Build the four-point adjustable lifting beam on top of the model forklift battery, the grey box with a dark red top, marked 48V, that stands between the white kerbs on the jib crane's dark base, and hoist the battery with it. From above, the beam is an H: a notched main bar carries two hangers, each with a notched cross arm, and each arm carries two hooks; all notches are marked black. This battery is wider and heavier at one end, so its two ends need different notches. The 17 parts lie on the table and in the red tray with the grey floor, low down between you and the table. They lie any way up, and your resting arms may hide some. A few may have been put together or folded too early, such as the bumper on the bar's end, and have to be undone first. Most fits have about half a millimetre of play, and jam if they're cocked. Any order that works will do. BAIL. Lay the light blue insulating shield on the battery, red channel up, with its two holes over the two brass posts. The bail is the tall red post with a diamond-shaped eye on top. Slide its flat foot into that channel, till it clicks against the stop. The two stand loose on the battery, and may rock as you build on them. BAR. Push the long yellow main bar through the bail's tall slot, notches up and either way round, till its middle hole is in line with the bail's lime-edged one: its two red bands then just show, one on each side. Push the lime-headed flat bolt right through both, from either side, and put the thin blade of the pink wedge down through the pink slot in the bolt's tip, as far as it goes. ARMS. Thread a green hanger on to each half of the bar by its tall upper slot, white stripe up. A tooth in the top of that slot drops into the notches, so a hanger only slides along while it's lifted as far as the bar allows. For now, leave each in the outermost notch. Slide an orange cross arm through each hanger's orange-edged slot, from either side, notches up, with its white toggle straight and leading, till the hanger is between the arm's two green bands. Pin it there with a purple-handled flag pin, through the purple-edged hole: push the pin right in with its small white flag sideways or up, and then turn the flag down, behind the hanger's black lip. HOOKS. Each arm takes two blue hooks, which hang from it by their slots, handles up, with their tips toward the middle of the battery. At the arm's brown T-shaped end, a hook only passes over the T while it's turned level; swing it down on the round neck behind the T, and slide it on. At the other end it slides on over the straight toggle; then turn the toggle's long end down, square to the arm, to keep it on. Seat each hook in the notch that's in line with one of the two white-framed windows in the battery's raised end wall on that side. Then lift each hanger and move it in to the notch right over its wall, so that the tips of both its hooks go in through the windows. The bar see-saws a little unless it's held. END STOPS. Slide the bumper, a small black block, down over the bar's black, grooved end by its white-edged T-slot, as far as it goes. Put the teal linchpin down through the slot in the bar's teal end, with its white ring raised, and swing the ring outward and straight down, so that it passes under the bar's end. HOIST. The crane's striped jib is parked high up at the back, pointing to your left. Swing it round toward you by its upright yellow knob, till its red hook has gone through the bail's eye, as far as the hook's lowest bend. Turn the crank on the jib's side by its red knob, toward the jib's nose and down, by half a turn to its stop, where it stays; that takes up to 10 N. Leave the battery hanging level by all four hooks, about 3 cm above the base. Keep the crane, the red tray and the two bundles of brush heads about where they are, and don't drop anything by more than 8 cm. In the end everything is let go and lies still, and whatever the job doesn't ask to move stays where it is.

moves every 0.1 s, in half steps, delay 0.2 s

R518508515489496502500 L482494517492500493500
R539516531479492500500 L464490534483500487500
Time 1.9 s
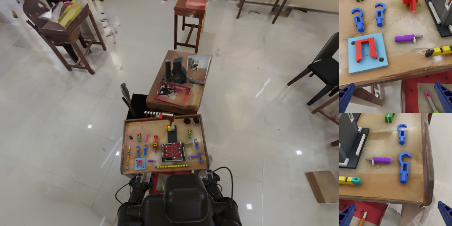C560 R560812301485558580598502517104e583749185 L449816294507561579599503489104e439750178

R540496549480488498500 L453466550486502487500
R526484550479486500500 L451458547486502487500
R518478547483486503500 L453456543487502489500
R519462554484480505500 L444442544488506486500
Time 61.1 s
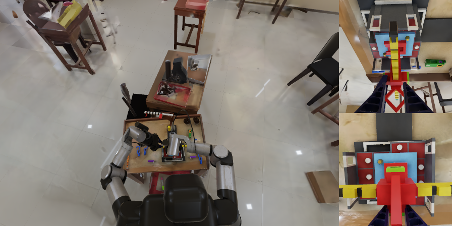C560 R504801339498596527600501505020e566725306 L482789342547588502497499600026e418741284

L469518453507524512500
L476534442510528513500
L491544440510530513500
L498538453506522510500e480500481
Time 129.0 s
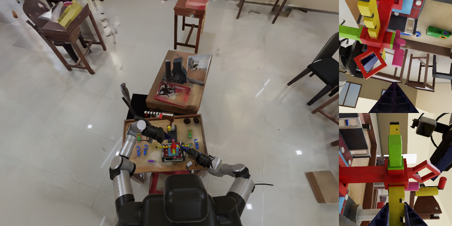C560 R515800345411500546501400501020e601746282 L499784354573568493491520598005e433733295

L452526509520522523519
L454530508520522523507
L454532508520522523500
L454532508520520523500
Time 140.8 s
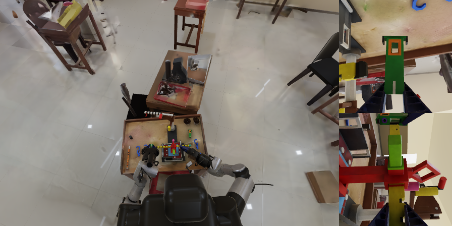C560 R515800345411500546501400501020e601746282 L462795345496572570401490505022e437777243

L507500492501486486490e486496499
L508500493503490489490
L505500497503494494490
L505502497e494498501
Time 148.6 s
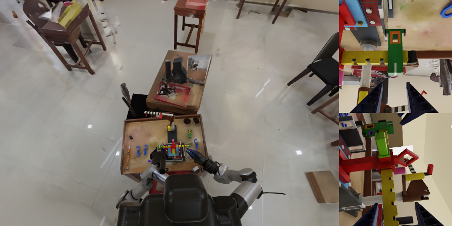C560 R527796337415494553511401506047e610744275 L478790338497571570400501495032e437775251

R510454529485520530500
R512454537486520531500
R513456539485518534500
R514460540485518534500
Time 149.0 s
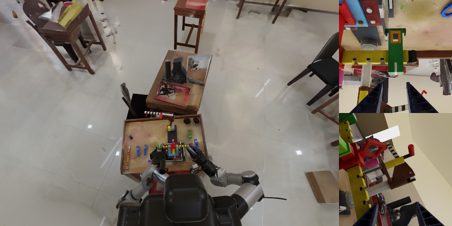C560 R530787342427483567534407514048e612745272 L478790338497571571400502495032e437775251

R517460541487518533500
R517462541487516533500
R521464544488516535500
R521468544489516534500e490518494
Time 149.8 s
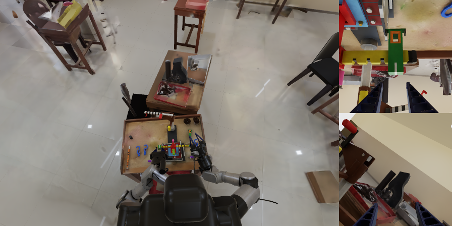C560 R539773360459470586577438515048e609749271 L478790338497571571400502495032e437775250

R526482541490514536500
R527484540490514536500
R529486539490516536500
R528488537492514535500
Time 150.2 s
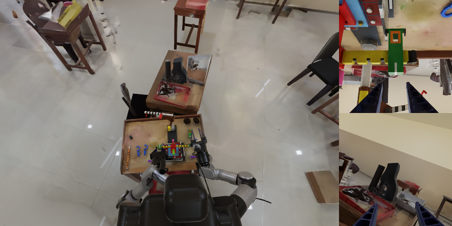C560 R545769369476469592591461511048e606752272 L478790338497571571400502495032e437775250

R527488535493514536500
R529494534493514536500
R528496532493514536500
R529500530492514535500
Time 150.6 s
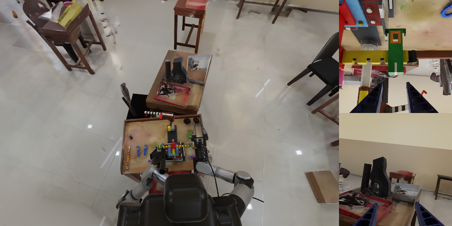C560 R551768376494472596599486502048e602754274 L478790338497571571400502495032e437775250

R526500529493514536500
R527504526493514536500e474520499
R526506524495514535500e474520499
R526516522493514536500
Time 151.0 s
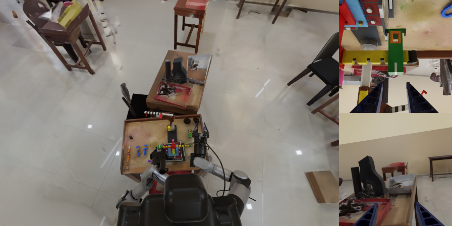C560 R556769382510478597599512493048e597757275 L478790338497571571400502495032e437775250

R525516523493514536500
R524514521496514537500
R522514518496514537500
R518520515493516536500
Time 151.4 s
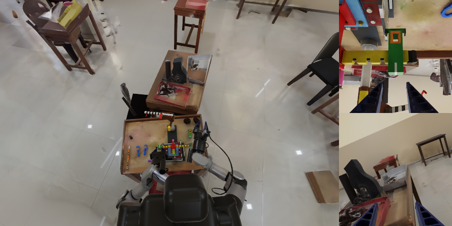C560 R561772387524487596591537482048e592760275 L478790338497571571400502495032e437775250

R515520514495516535500
R514522513496514537500
R515524510496514537500
R512524509496516537500
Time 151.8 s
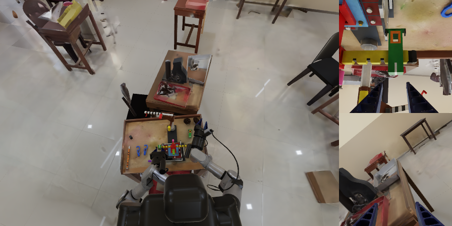C560 R565777390536500593576559471048e586761277 L478790338497571571400502495032e437775250

R509526508495516535500
R507528505495516535500e467512498
R506530503495516535500e467512498
R504536500496516537500
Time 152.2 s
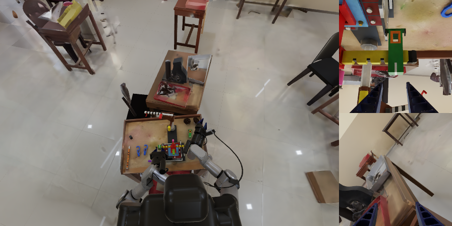C560 R567782392544514589554575461048e581763278 L478790338497571571400502495032e437775250

R503534501496516537500
R497532499495516535500
R496530498495516535500
R493534495495516535500
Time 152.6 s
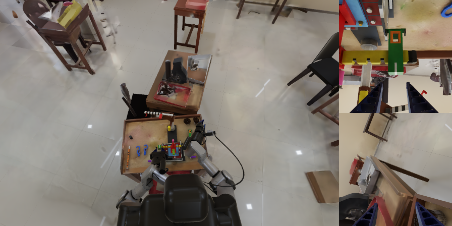C560 R567790392548529583528584454048e575764278 L478790338497571571400502495032e437775250

R493534495495518535500
R490534494495518535500
R489532493495516535500e494492513
R485532490495516535500e498490513
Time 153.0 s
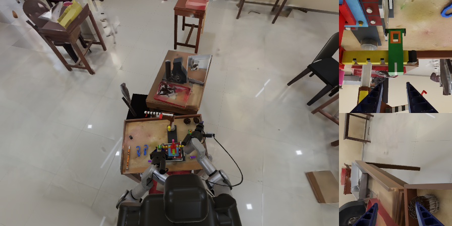C560 R566797390548545575500586449048e570764280 L478790338497571571400502495032e437775250

R485528490496518533500
R481528490495516531500
R483524491494514526500
R489520493497512523500e506492510
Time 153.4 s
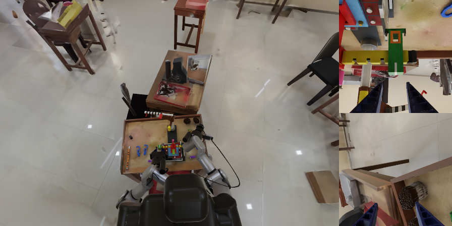C560 R562804388543559568472580447048e568763281 L478790338497571571400502495032e437775250

R493510495498506513500e515490510
R496506498499504505500
R489508497499504510500
R490510494497504511500
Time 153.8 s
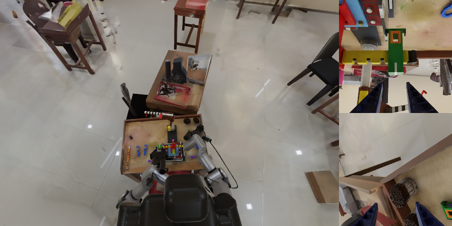C560 R561807387540566563458574448048e569762283 L478790338497571571400502495032e437775250

R494506497499506510500e511492507
R493508495499506510500e512490509
R494506497500504507500
R493506495498504508500
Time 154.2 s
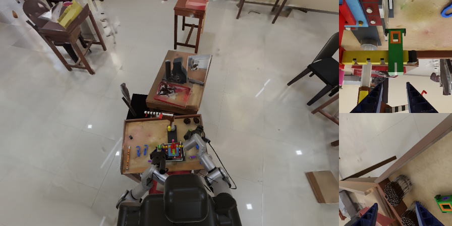C560 R559809386537570561450570449048e569761283 L478790338497571571400502495032e437775250

R496504498
hold
hold
hold
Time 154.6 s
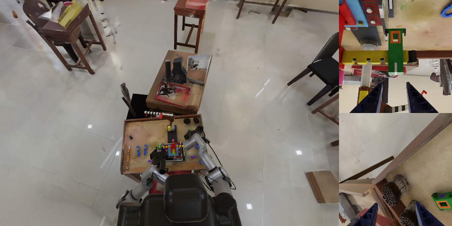C560 R558810385535572559447568449048e569761284 L478790338497571571400502495032e437775250

hold
R485510495497508515500
R474522487494514529500 L499500498
R472526484494516534500
R476526482492518535500
R474526478489518534500e506498503
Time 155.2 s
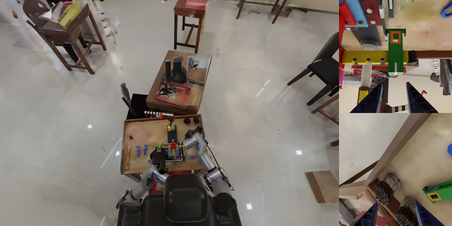C560 R554813384528578555435558451048e568761284 L478790338498571571400502495032e437775250

R474524478491518533500e511496503
R476520482492518530500
R473520481490518531500
R486512487493510520500
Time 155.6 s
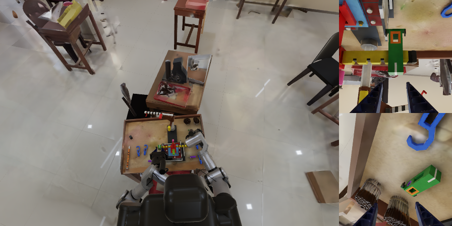C560 R548818380514587547417536458048e569761284 L478790338498571571400502495032e437775250

R492514486494508517500e518498499
R489514485493510520500e521498500
R492514486494510517500
R493510492497506511500
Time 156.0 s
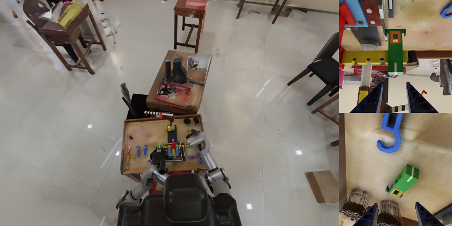C560 R544821377503591542409519464048e569762283 L478790338497571571400502495032e437775250

R498510492496506509500
R495508491496506509500
R498510489496506509500e519496501
R497512490495506512500e523496500
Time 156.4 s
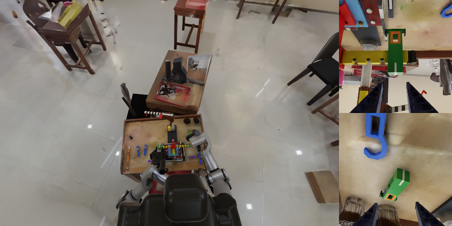C560 R543822375497592539406510469048e571762282 L478790338497571571400502495032e437775250

R502510492496504509500
R498510492496504509500
R501506495498504504500
R503504498
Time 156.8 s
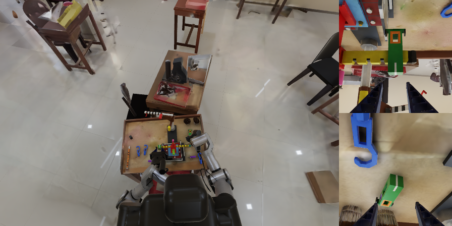C560 R541824374490593537404501472048e573762282 L478790338497571571400502495032e437775250

R502504499
R502502499
hold
hold
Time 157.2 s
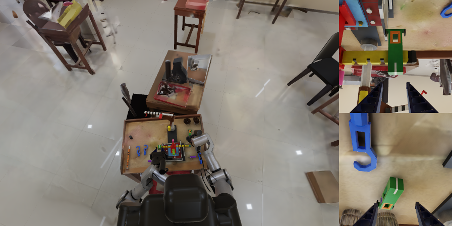C560 R542825373490593536404500473048e573762282 L478790338497571571400502495032e437775250

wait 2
R499516505
R499532510
R496536509
R498530508
R498524508502500499500
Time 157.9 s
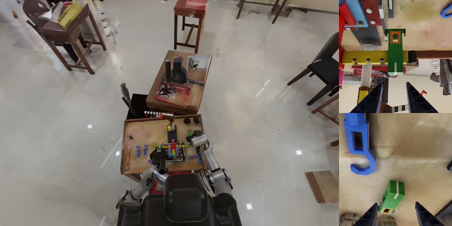C560 R542828375490593536404500473048e572761283 L478790338497571571400502495032e437775250

R500516504
R497512502e508492509
R498512504e509488511
R503512505
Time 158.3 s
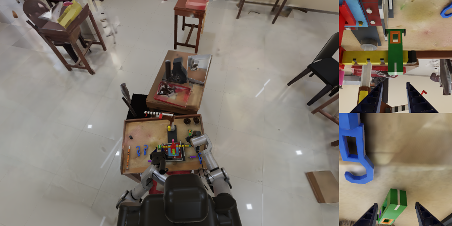C560 R541833376490592537404500474048e570761284 L478790338497571571400502495032e437775250

R500512504
R499508503
R497508502
R497510502
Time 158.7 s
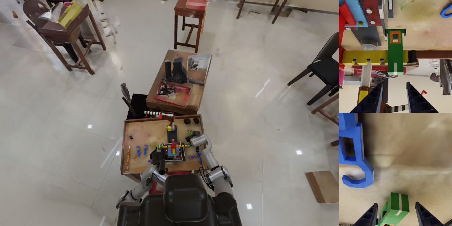C560 R541835377491592537404501474048e571759285 L478790338497571571400502495032e437775250

R497508502
R498504501500500500460
R498502501500500500460e507494505
R497500499500500500466e507494505
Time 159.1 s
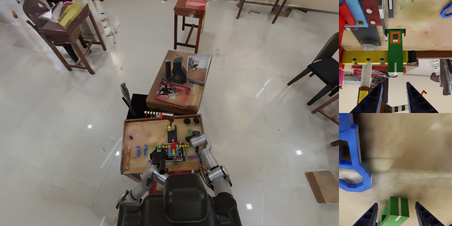C560 R541836377491592537404501474041e570759286 L478790338497571571400502495032e437775250

R502500499500500500476
R500500500500500500476
R500502500500500500476
hold
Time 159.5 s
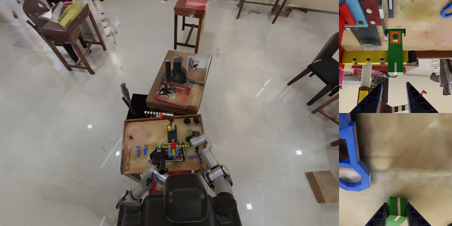C560 R541836377491592537404501474025e571758286 L478790338497571571400502495032e437775250

hold
hold
hold
R500486500
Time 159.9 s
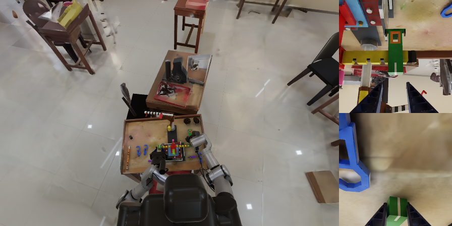C560 R541836377491592537404501473025e571758286 L478790338497571571400502495032e437775250

R500472500
R498452501
R500440500
R499460503
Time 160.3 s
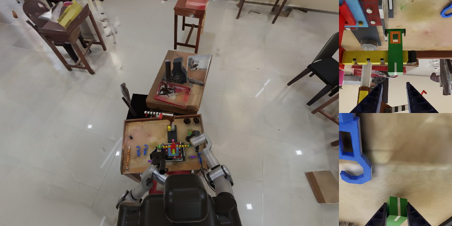C560 R541833377491593537404501474025e572758286 L478790338497571571400502495032e437775250

R499486503
hold
hold
R519486505502486492490 L512502484497498483500
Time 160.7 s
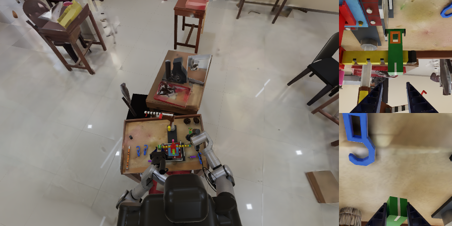C560 R541826377491592537404501473025e575757286 L478790338497571571400502495032e437775250

R539474508506474483490 L524502465494496469500
R544472509509470479490 L527506463492494463500
R531478505509468479490 L527510471491492461500
R528486500508468477490 L522516474490492462500
R523486500508468477490 L522516474490492462500
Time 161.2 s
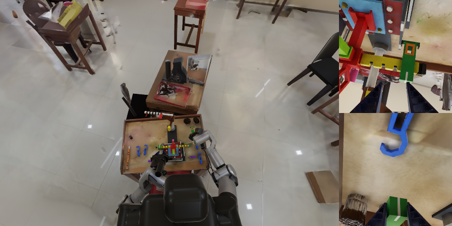C560 R548822379495592540411514457025e580756287 L483791331511573567403522491032e438777243

R520490498508468477490 L518516476490490462500e521506440
R520490498509470479490 L519516477490490462500e522504439
R517492497509470476490 L517518477488490463500
R517492497509470476490 L514518476488490463500
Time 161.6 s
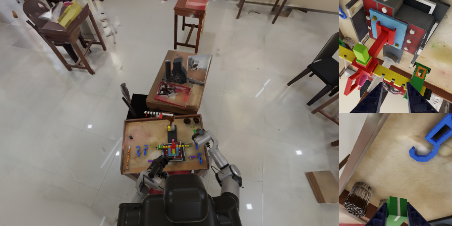C560 R552819379500590544426530439025e585754286 L488795326528573563413547483032e440778232

R511492496509468476490 L512516477488490463500
R516492495508470474490 L510518478488490463500
R512492493508470474490e517504486 L510518478486490464500
R510492494511470475490e516506484 L508520474484490465500e514492453
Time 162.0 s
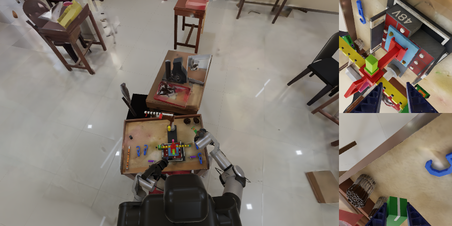C560 R556818378505586550448545428025e590754284 L492798321544568559430567474032e441777221

R511492491509472476490 L507516475486490464500e515490454
R510492490508470474490 L505516476486488464500
R506492490507470473490 L504516475484488465500
R505492488509472472490 L506516474484488465500
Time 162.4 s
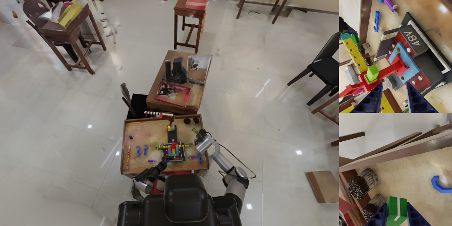C560 R559816377509581557474558423025e594754281 L495800316558560555452580463032e443775212

R505490488509472472490 L504516475487488466500
R505492485507472473490 L503516473486490464500e483482463
R504490484507474473490 L502516471484490465500e477480467
R503490482508474470490 L499516470484488468500
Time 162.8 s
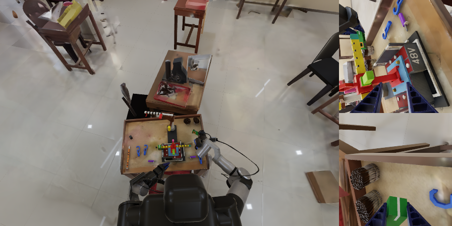C560 R560814374513575564502565424025e598752279 L497802310568548555478585452032e443772204

R501492481508474470490 L501512469484488468500
R501492481506474471490e512504484 L501512469484488465500
R501490478505474469490e510504485 L499512470484488465500e474478476
R501488478505476469490 L499514470483488466500e471478478
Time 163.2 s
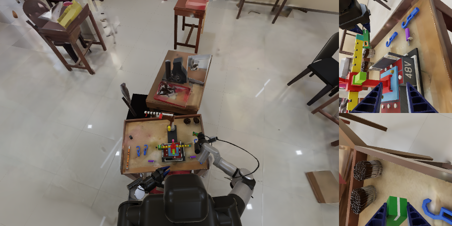C560 R561812371515568571530566431025e602751278 L498803304575536555503582443032e441769198

R499486478507476468490 L502514467485488467500
R498488476507476468490 L503514468484488465500
R494488473505476469490 L501518474483488466500e506492487
R494486473504478467490 L501518478484488465500e502494492
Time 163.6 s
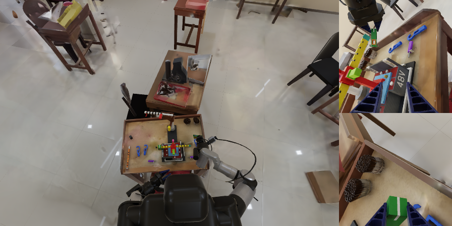C560 R562809367517561577556559441025e604751275 L499804298578521559528572436032e439765193

R494484473504478467490 L501516486489492481500
R492482474504478467490 L501512495495498496500
R492482474504478467490
R488482475504476467490 Le475498505
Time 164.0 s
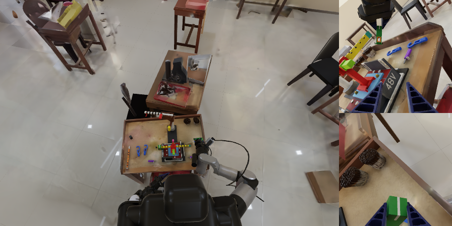C560 R561807362518554582576545453025e606749275 L499807294577512562545559433032e440764191

R487480473504478467490e503504494 Le471496505
R487480473504478467490e500506493
R485484470503478468490
R485484470502480467490
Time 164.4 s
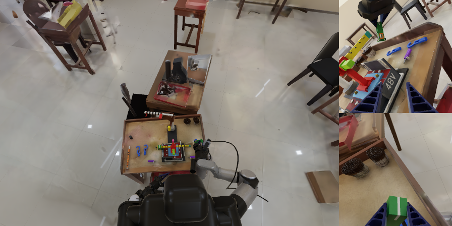C560 R559802357517547587591525468025e607749275 L499807294577512562544560433032e438764191

R479480475502480467490
R474478476502478467490 Le477496504
R473478477503476468490 Le477496504
R469480479503476468490
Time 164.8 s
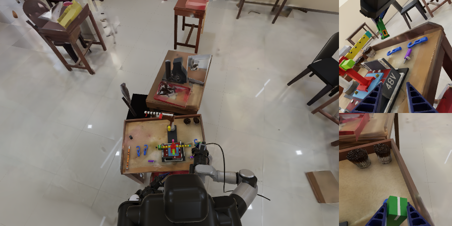C560 R556799351515542589598501482025e606749275 L499807294577512562545560433032e437764192

R470484487502480471490e487512501
R468488493500484477490e484518500
R475492496502488483490
R486492499501494490490
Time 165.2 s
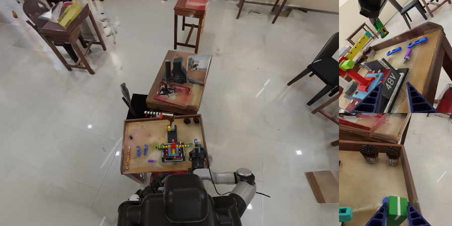C560 R551796347510538592598479498025e604749277 L499807294577512562544560433032e435763192

R488496503500496493490
R487498505501496495490
R487498505501494495490e494512494
R487498505501494495490e495512491 Le488498503
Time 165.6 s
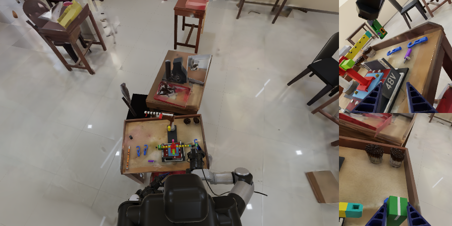C560 R547795347509537592596472502025e602751278 L499807294577512562544560433032e435763192

R489500504500498496490 Le486498504
R489498504500498496490
R491496505500498496490
R496496505
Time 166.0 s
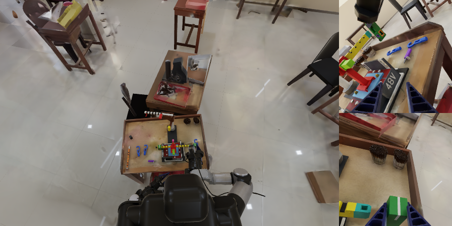C560 R545795348507537593595469505025e601752277 L499807294577512562544560433032e433763193

R499498503e500506493
Re502506492
hold
hold
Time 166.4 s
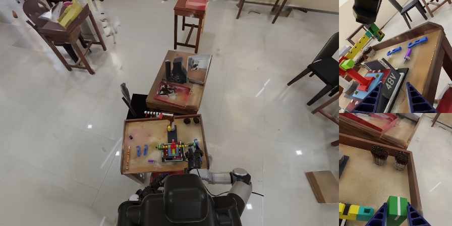C560 R544795348507537593594467506025e600753277 L499807294577512562545560433032e433763193

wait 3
R495498499
R490498499
R490496499
R493496500
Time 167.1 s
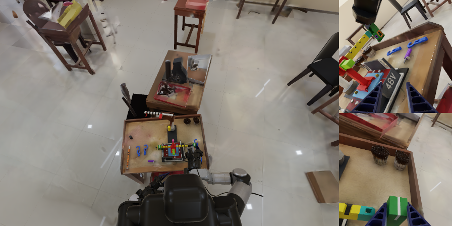C560 R543795348507537593594467506025e599754277 L499807294577512562544560433032e433763193

R492496498e493516488
R496496500e496514486
hold
hold
